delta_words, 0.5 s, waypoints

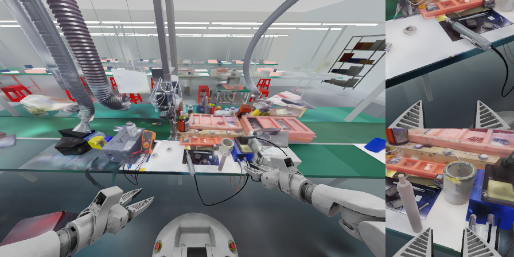R 299 497 327, -23 62 75, 96 0 29, 37. L -211 532 201, 34 68 65, 89 0 -46, 64. Base. Camera 655, 1 60 80, 100 -1 0

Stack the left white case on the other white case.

R right 0 open 1 L close 1 B523509502
